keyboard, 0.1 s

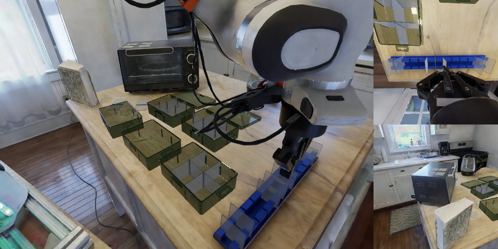R 205 321 299, 1 100 -1, 76 -1 65, 2. Camera 384, -2 54 84, 100 4 0

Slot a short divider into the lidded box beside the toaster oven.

> a1 r18 w1 x2
